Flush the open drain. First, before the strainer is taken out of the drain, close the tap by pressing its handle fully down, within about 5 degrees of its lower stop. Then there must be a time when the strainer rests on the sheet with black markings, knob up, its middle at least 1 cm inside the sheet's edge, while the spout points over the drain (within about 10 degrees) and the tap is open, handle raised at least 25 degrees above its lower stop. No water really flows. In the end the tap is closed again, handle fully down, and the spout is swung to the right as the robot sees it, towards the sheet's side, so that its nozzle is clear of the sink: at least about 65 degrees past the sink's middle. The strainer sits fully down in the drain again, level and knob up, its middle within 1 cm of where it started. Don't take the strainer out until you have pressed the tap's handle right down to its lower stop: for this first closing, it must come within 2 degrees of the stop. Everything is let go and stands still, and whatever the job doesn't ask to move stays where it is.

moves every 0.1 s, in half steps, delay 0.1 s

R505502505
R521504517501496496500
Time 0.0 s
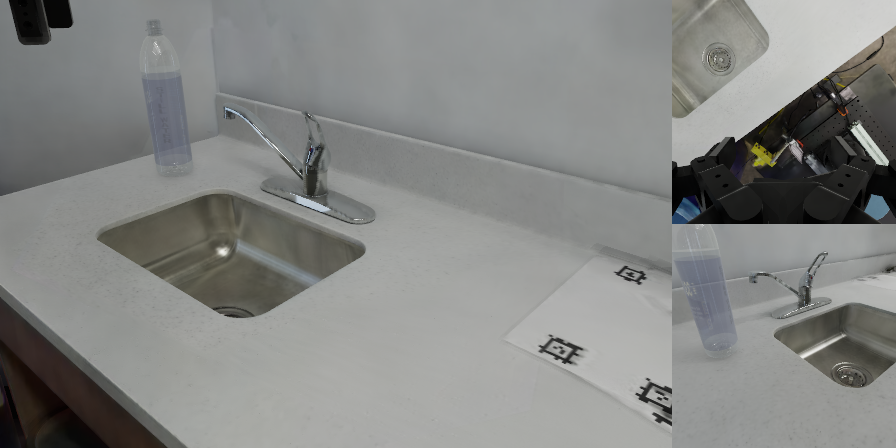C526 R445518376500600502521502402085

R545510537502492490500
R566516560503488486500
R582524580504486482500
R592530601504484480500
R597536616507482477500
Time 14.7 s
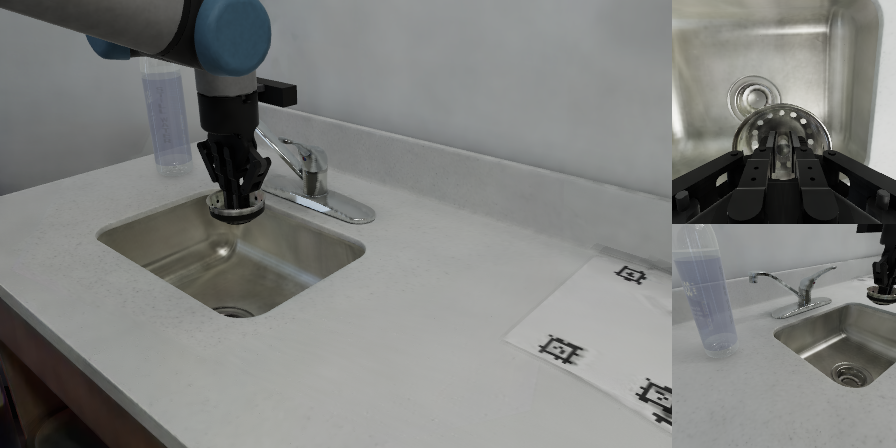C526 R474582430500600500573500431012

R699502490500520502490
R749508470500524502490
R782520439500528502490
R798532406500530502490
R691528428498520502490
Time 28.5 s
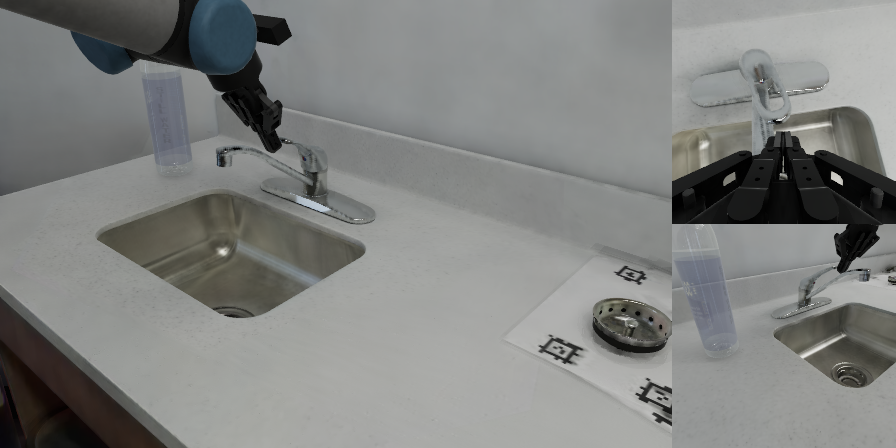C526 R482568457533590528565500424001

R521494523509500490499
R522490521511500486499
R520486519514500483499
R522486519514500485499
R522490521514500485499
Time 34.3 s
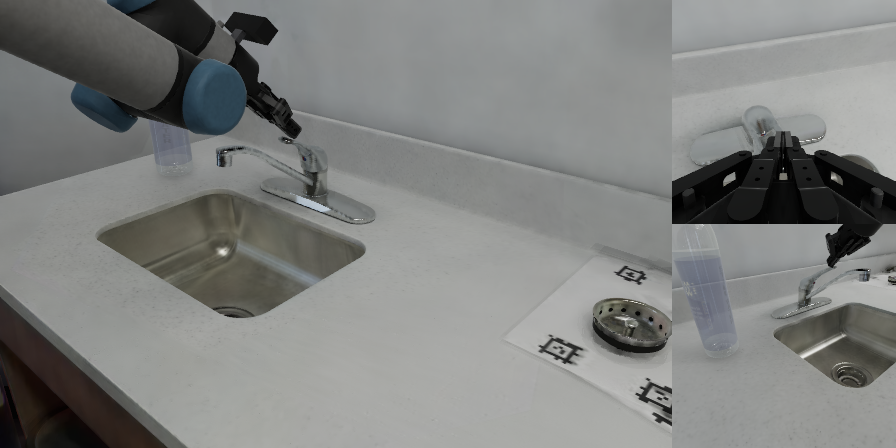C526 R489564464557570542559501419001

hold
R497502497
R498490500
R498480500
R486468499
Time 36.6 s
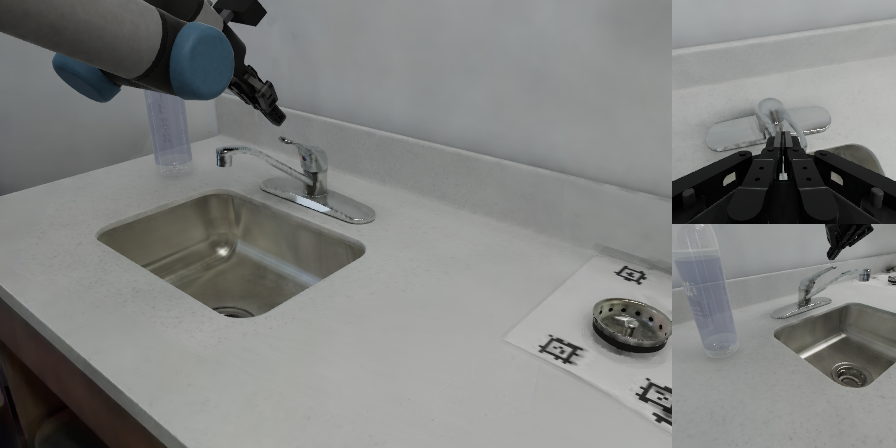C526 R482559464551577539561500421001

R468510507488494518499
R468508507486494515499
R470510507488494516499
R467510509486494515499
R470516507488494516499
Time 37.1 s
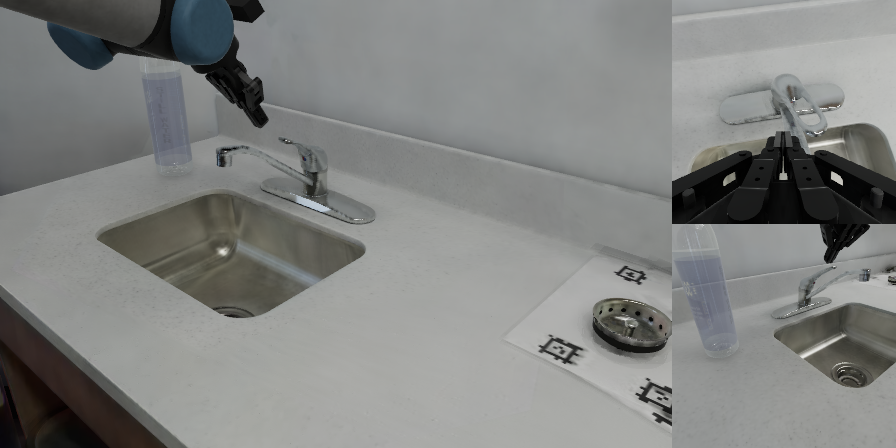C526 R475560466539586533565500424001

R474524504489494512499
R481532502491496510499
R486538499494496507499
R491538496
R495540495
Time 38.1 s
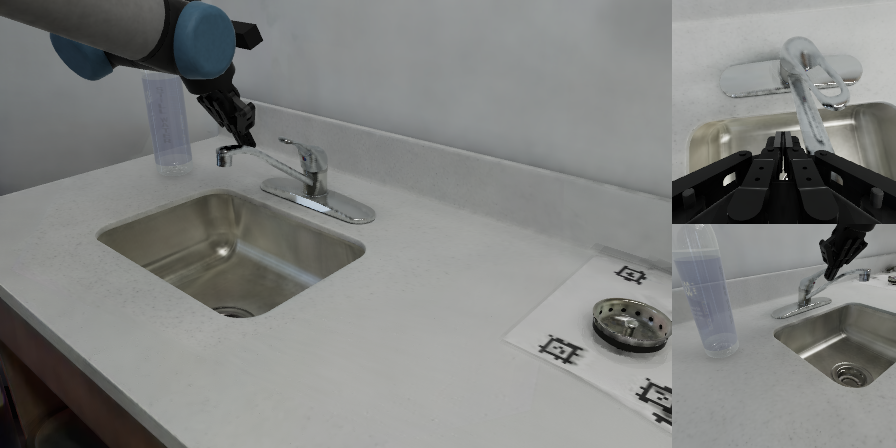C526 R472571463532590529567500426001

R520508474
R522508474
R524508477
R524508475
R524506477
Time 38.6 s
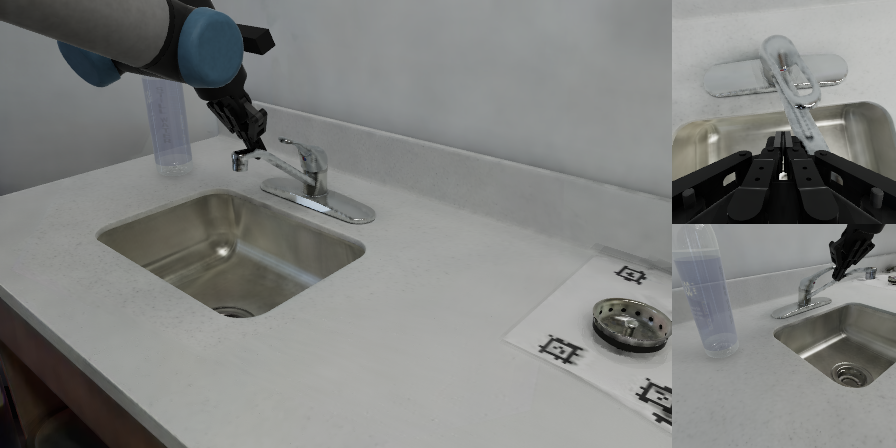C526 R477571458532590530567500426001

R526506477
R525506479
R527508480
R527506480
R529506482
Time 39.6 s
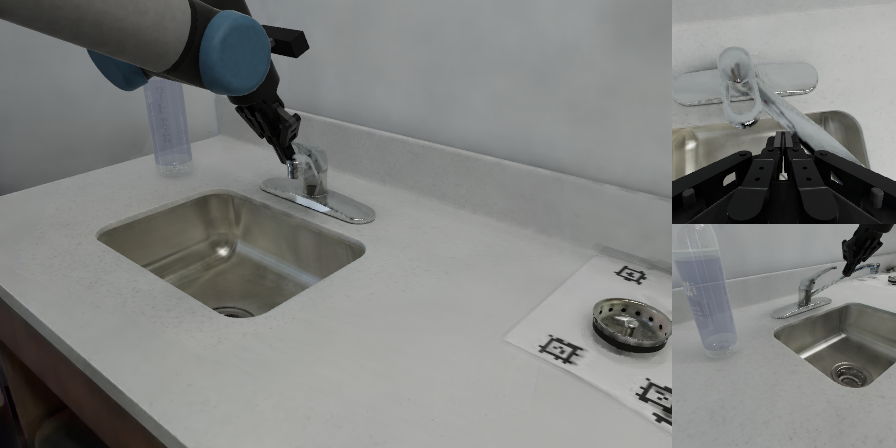C526 R489570452532590530567501426001

R533510491
R535510491
R534512493
R536512494
R534512495
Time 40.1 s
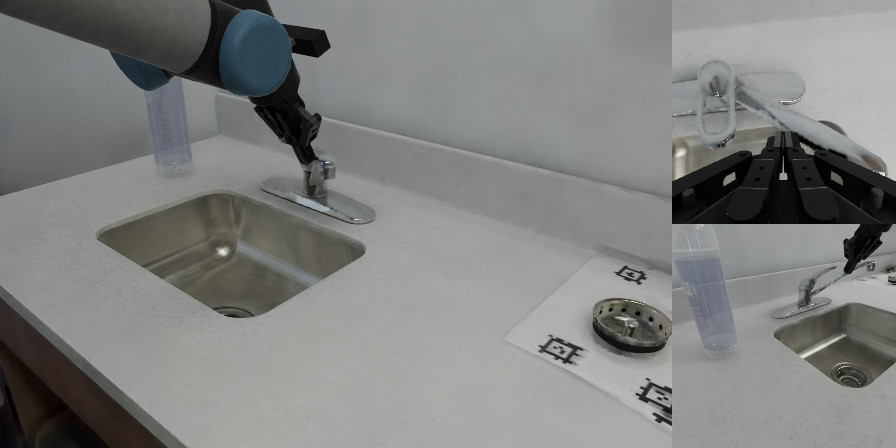C526 R496570450532590530567501426001

R536512496
R533512497
R535514500
R535514500
R536514502
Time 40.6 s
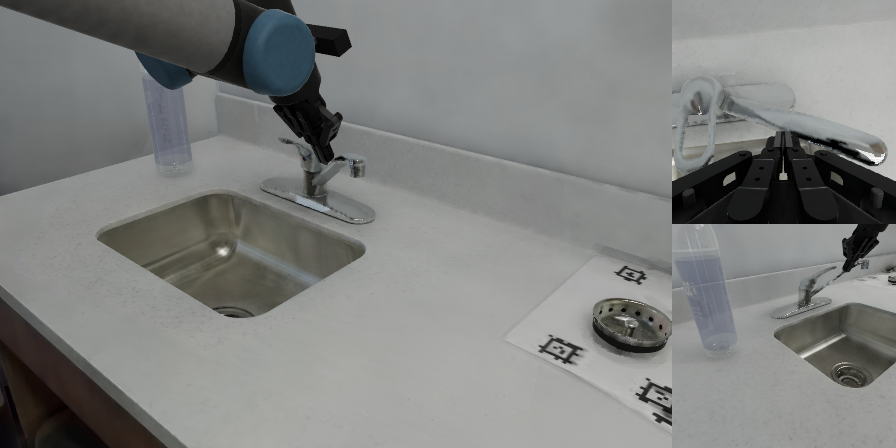C526 R503570451532590530568501426001

R534514502
R534514502
R534514502
R536516504
R536516506
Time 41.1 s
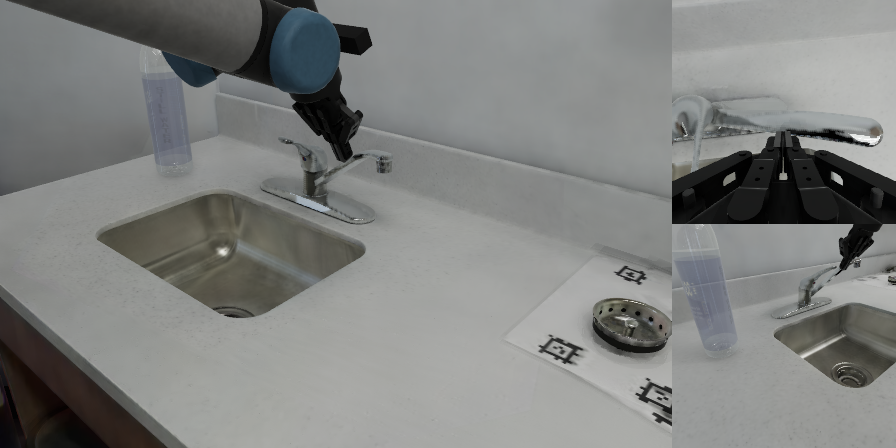C526 R510570453532590530568501426001

R525510498498502502523
R515502487497502503523
R492480461497502503522
R477460446498502502509
R462440434
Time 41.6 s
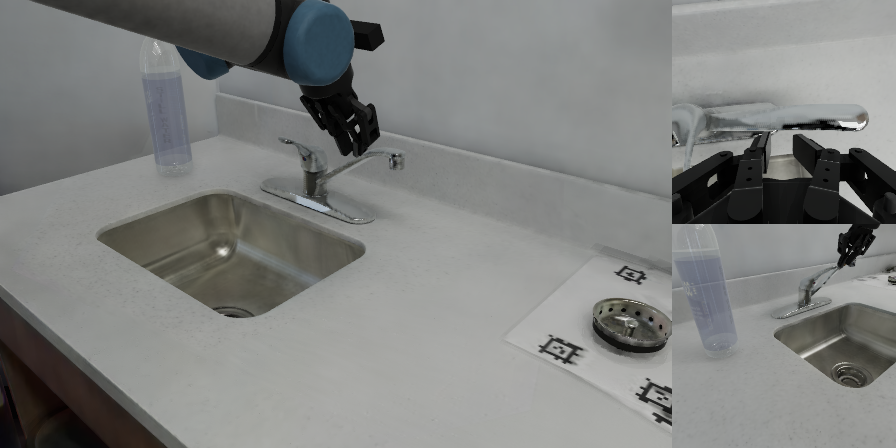C526 R510566449531590529567501426024

R460436433
R458436433
R461440438
R476466462
R489490483
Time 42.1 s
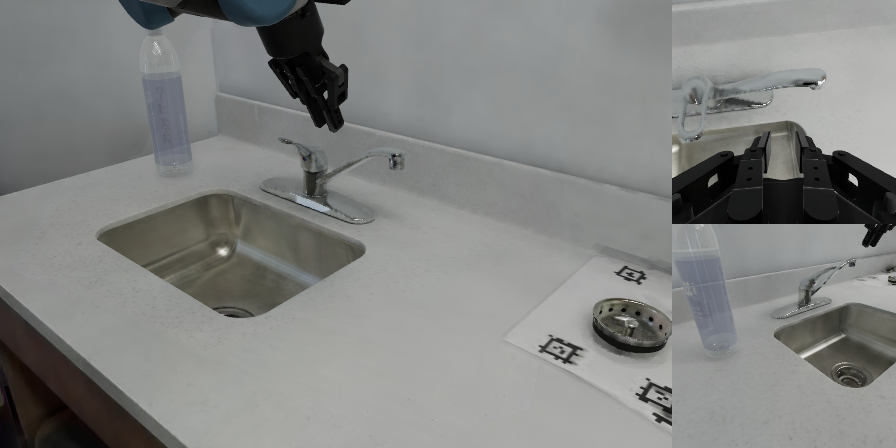C526 R502551436532590529567500426024

R500506498
R500506498
R500506498
R500506498
R500506498
R500504498
hold
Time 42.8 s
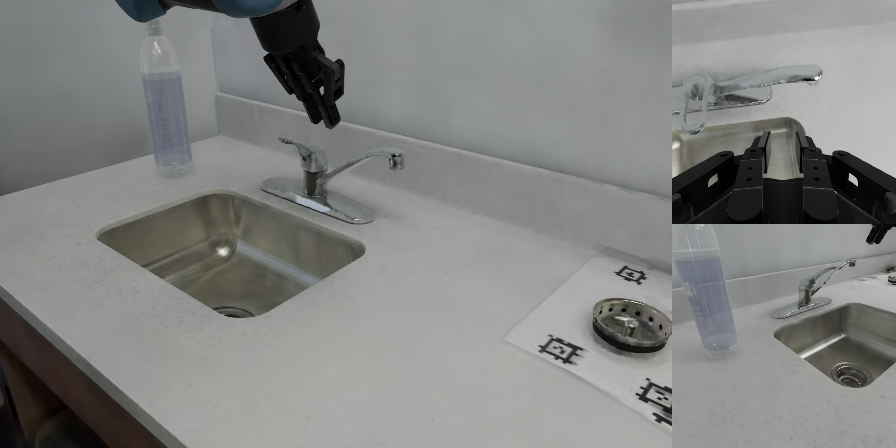C526 R502552436532590529567500426024

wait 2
R515504499498500502500
R553510492495504505500
R610520478490510510500
R662530457487518513500
R699546434483520519500
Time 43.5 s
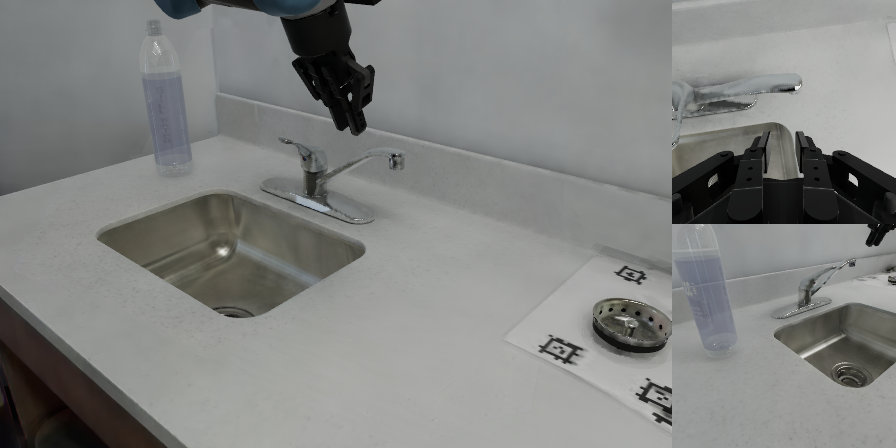C526 R518555432528593522563500422024

R722560407483524523500
R728574379482524525500
R719586357482524525500
R697592344484522525500
R667592341488522526500
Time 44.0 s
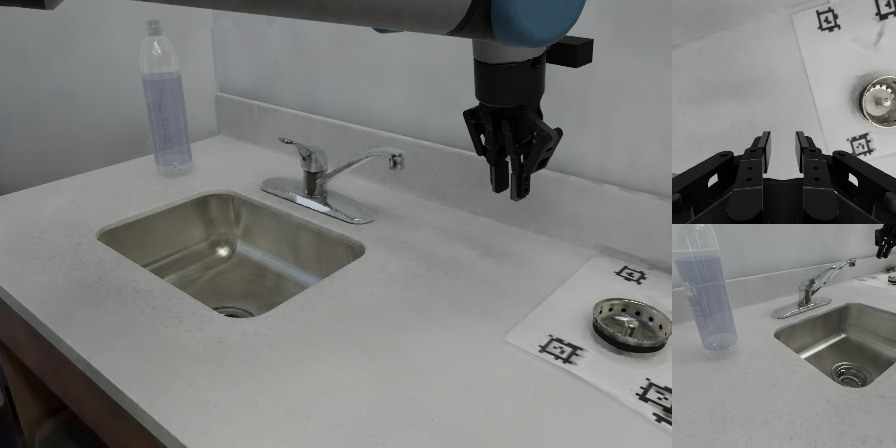C526 R568571404512599505547499412024

R632584353491520523500
R595566380494514517500
R557544423495508511500
R524520465499504506500
R506508491
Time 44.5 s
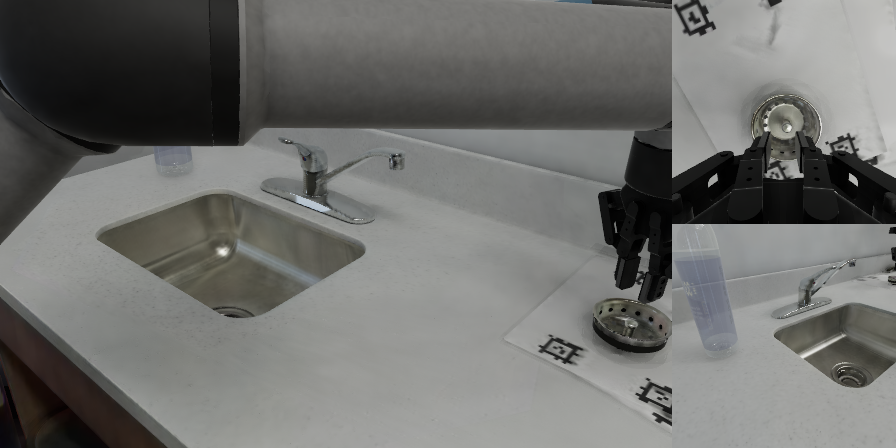C526 R588584381500600500538500407024

hold
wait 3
R500512500
R500522500
R500530500
R500532500
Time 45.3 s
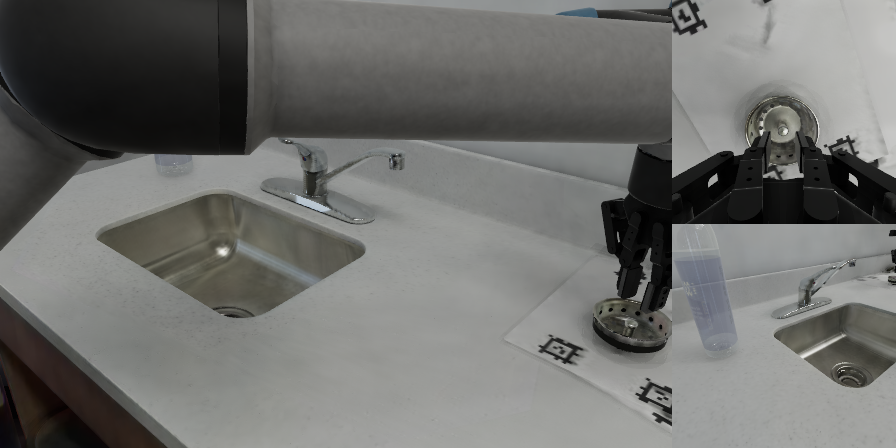C526 R588587381500600500538500407024

R500534500
R500534500
R500532500
R500530500
R500520500
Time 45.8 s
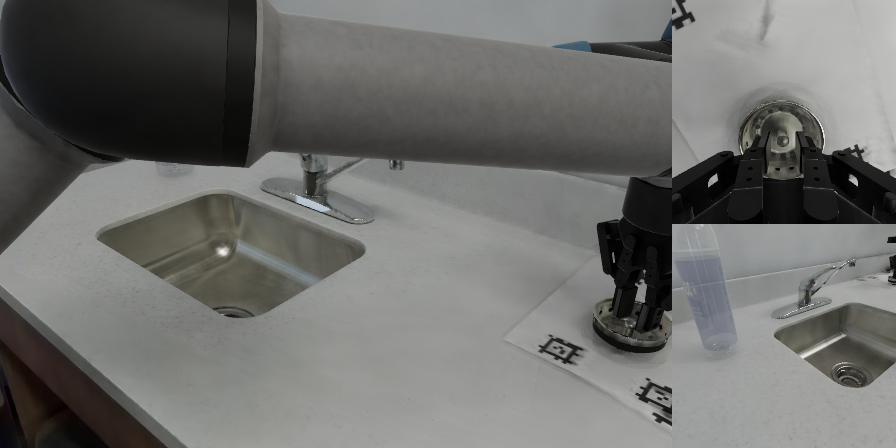C526 R588594381500600500538500407024

R500510500
R498504500500500500476
R498504500500500500476
R500502500500500500478
R500496500498500500488
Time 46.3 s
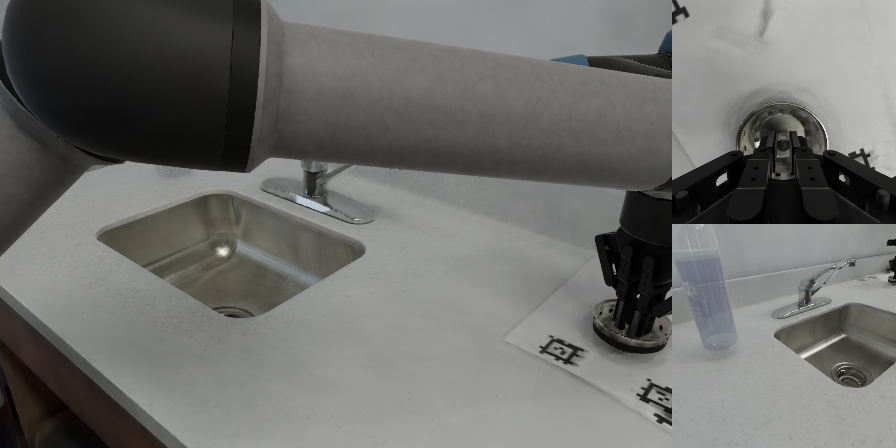C526 R588595381500600500538500407012

R500498500498500500488
R500500500500500500488
hold
hold
hold
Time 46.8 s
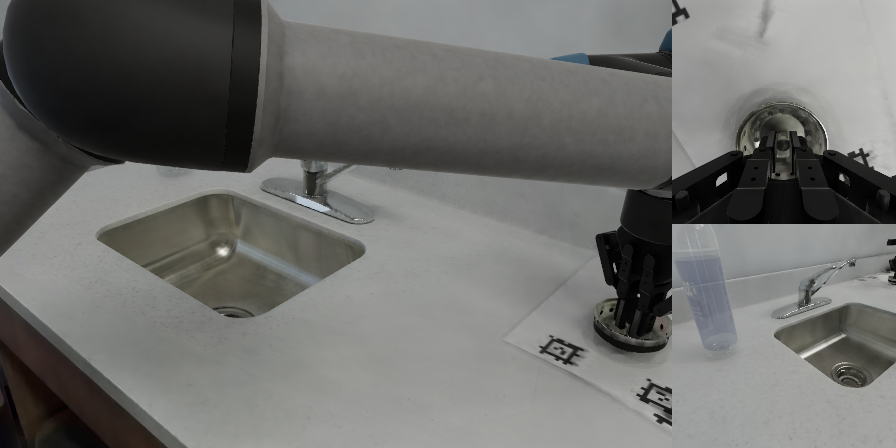C526 R588595381500600500538500407012

hold
R500486500
R500472500
R493452496
R485436495
R469420485
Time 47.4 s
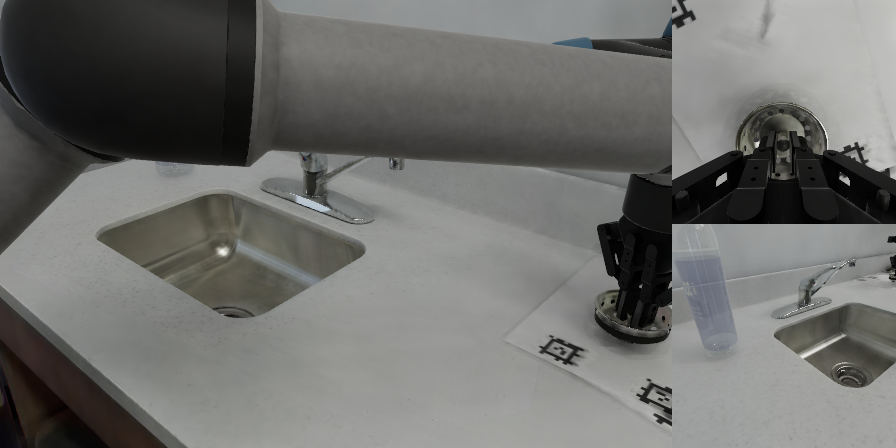C526 R587589380499600500538500407012

R457416480
R454418475
R458426478
R474452486
R489476493
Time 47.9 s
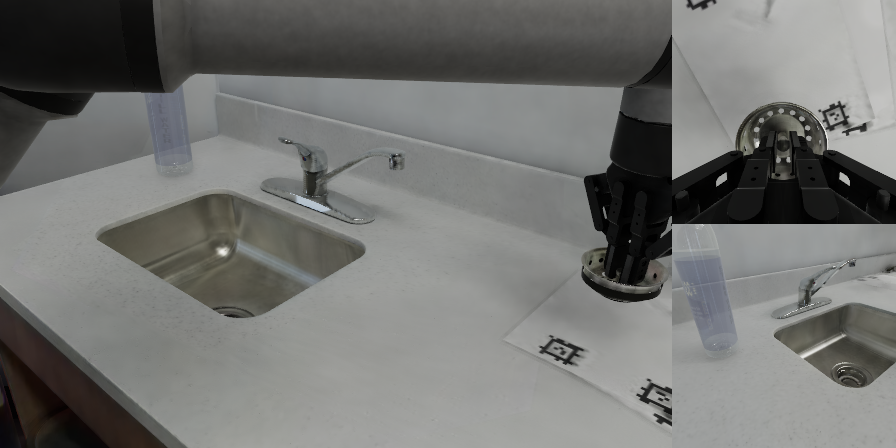C526 R578574376499600500538500407012

R498492498
R498494498
R498494498
R500492498
R500494500
R500496500
hold
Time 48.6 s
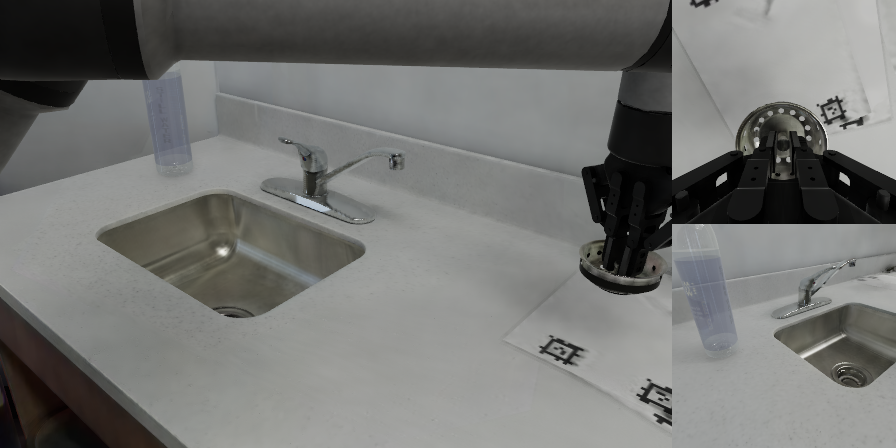C526 R578573376500600500538500407012

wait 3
R489500514500498500490
R457504554500492500490
R410510607500486500490
R356516654500480500490
R310520678500476500490
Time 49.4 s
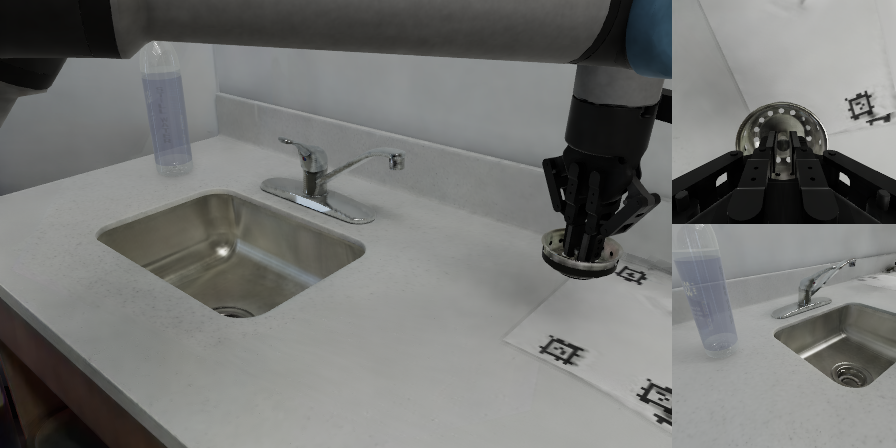C526 R564575392500600500544500410012

R266526683500472500490
R236534668500470500490
R323524601500480500490
R317526582500480500490
R293532570500478500490
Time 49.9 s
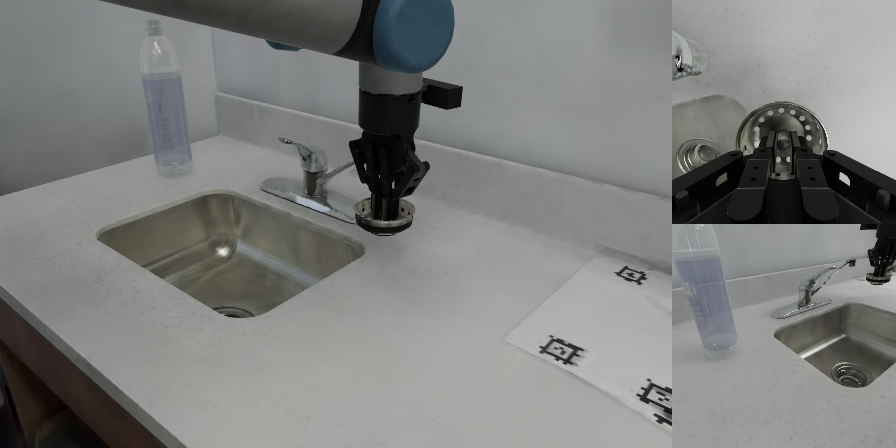C526 R518580422500600500560500420012

R231542574500472500490
R269538542500476498490
R321532521500482500490
R388522507500490500490
R452508503
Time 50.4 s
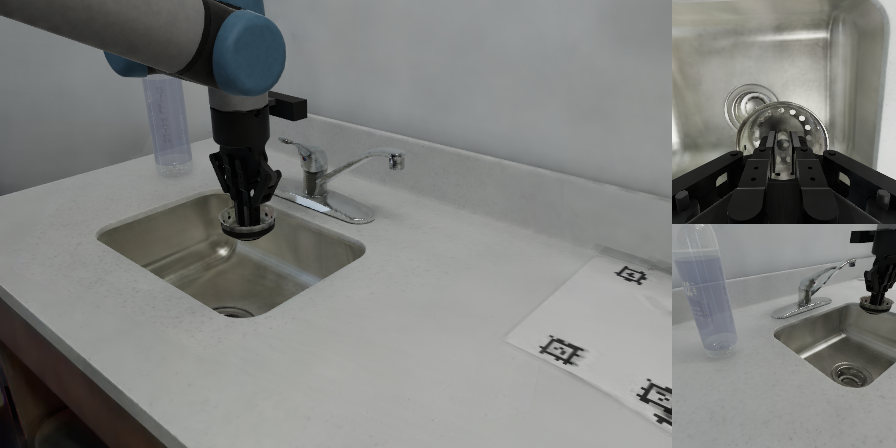C526 R470588433500600500573500432012

R487504501
hold
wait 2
R496526507
R488588524
R475662539
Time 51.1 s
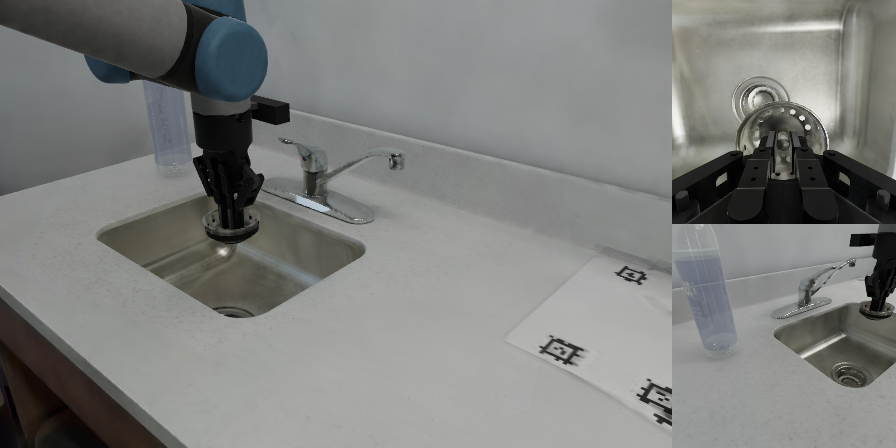C526 R468593434500600500573500432012

R458708540
R449700527
R459644511
R477572503
R492522498
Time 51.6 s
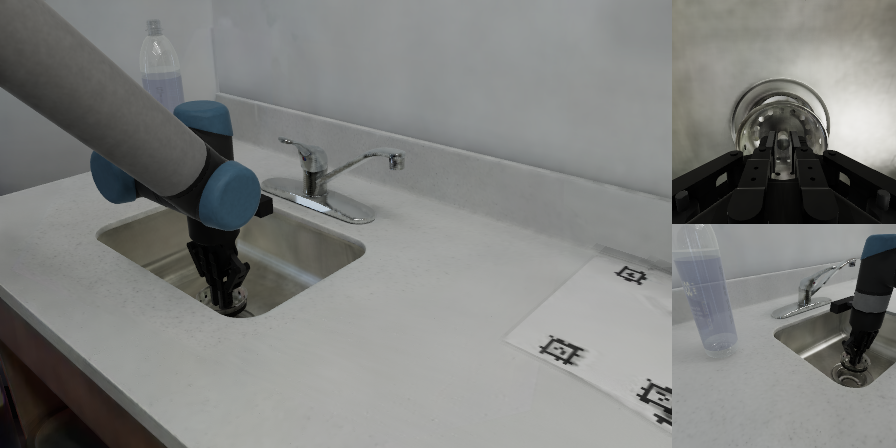C526 R460629440500600500573500432012

R497506497
R498506498
R498506498
R498506500
R498504500
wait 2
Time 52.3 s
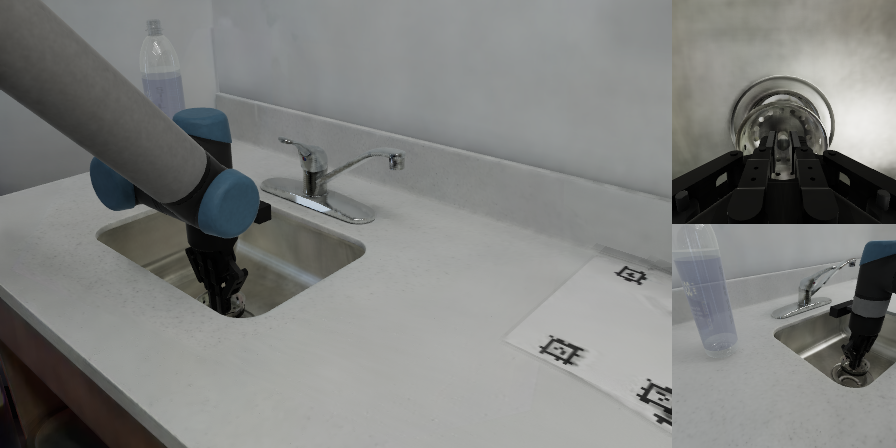C526 R459629440500600500573500432012

hold
R500512500
R500524500
R498532500
R498530500
R498526500
R500520500
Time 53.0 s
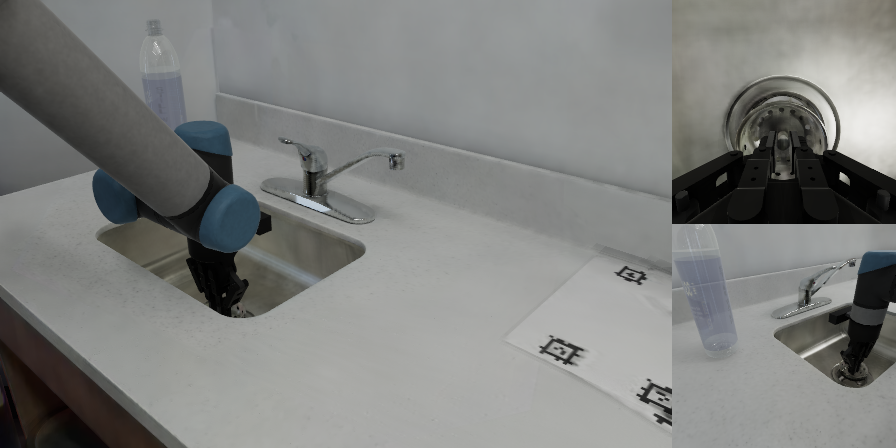C526 R459635440500600500573500432012

R500518500
R500518500
R498518498
R498518498
R500518500
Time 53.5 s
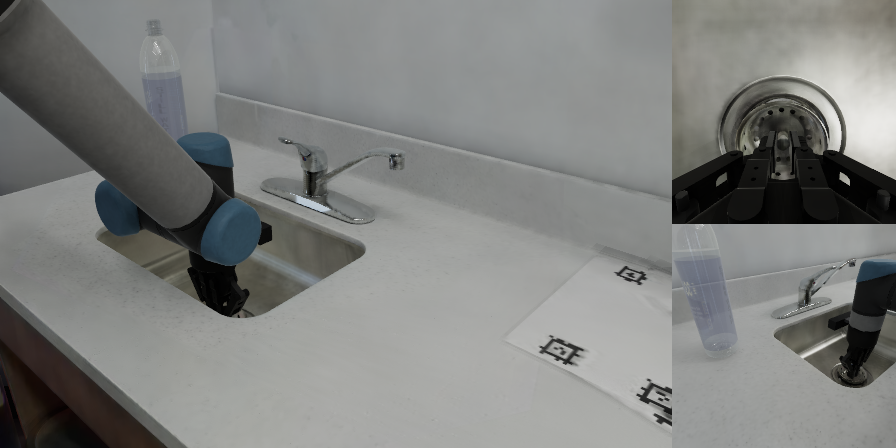C526 R459639440500600500573500432012

R500518500
R500516500
R500516500
R500510500
R500506500
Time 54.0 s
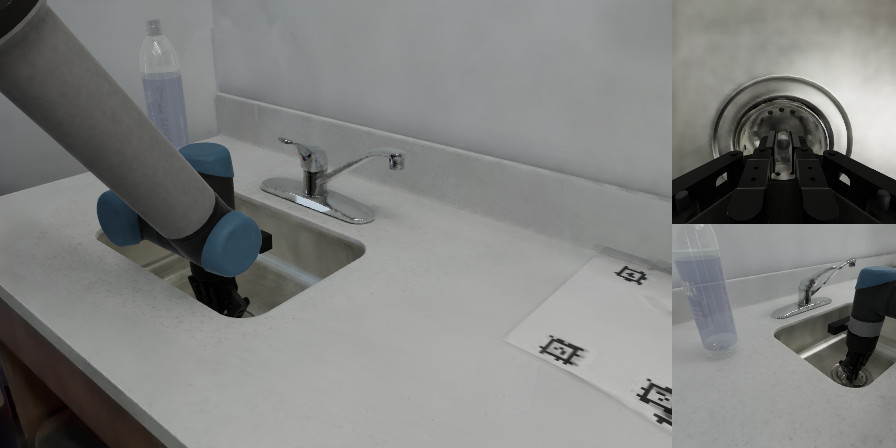C526 R459642440500600500573500432012

R500500500500500500514
R500500500500500500512
R500500500500500500512
hold
hold
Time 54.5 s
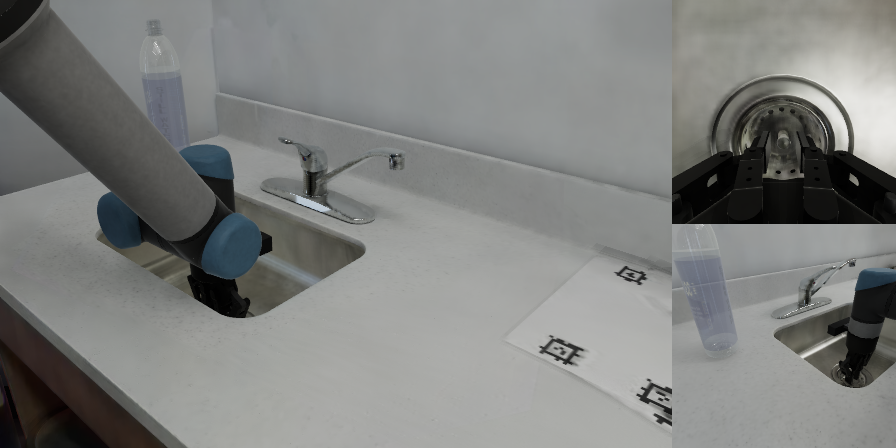C526 R459643440500600500573500432024

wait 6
R500480500
R500460500
R502426500
R502408500
R500390498500500498540
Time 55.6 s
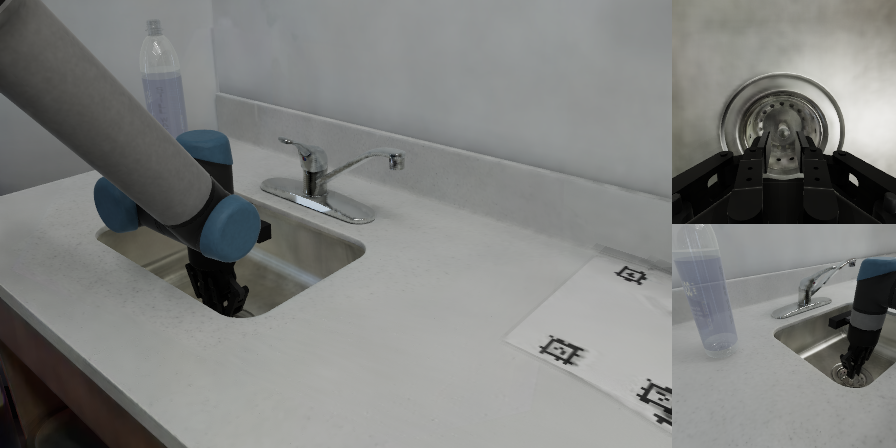C526 R459632440499600499573500432024

R499386494500500498540
R499378487500500498540
R496374483502500500540
R497372479502500500535
R497374479502500500523
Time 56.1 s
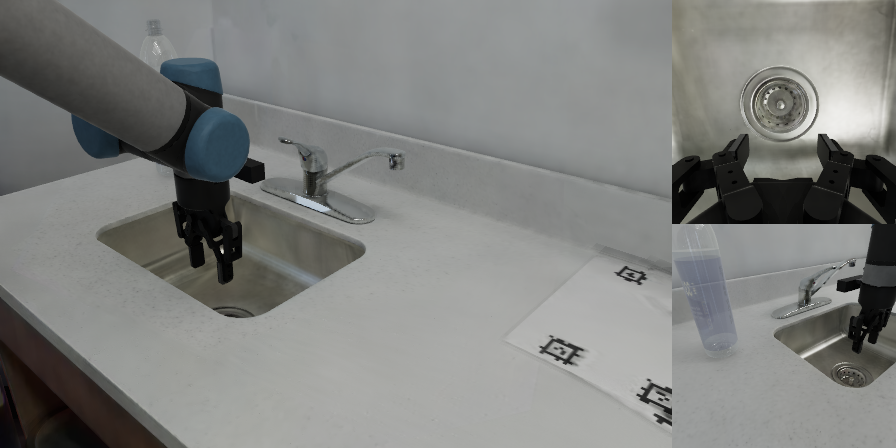C526 R458606436499600499573500432074

R498388483500500498511
R497402485
R500442492
R501472496
R502496500
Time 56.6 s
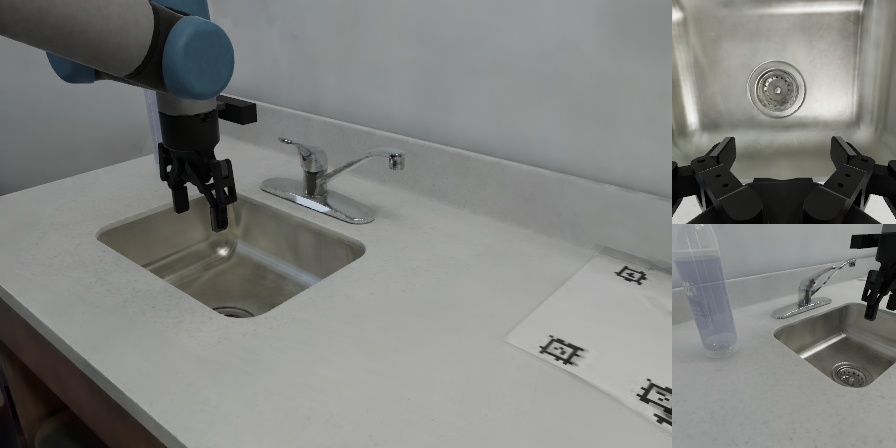C526 R457589434500600499573500432085

R502496500
hold
hold
hold
hold
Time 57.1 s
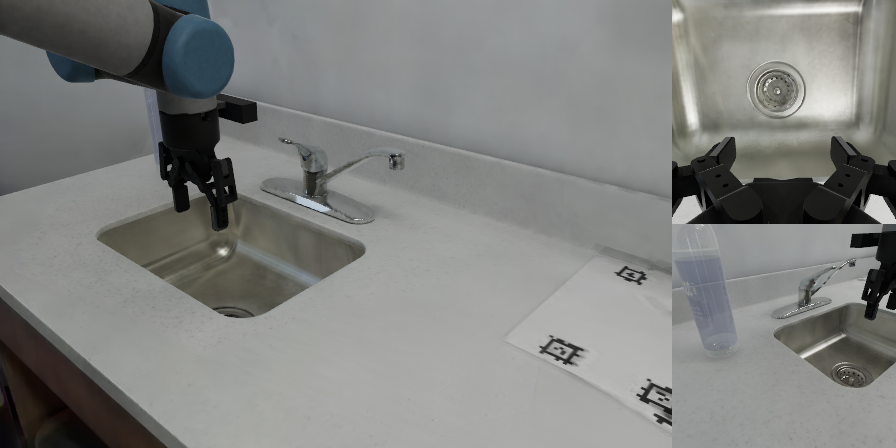C526 R457589434500600500573500432085

hold
hold
hold
hold
hold
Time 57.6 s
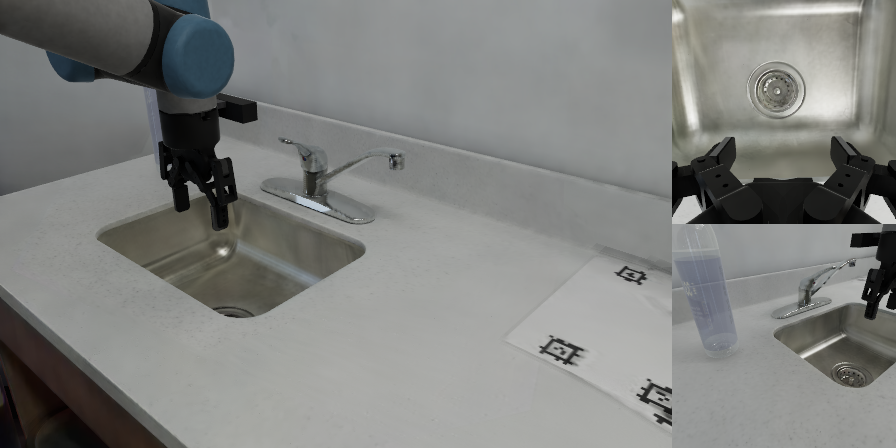C526 R457589434500600500573500432085

hold
hold
hold
hold
hold
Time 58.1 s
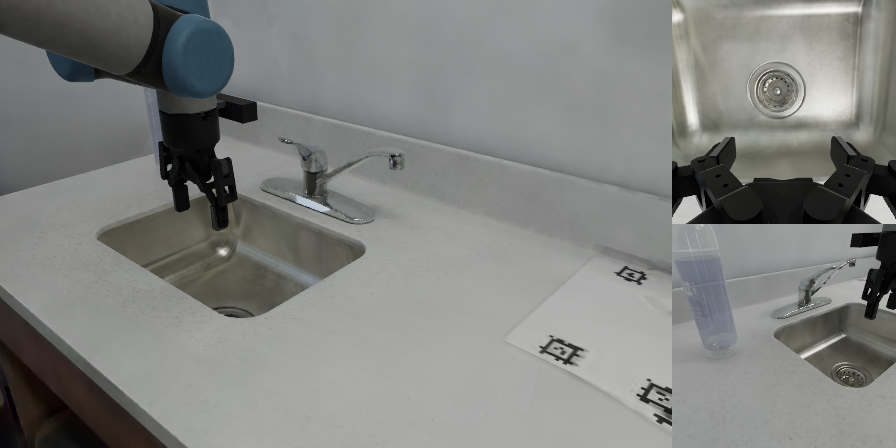C526 R457589434500600500573500432085

done
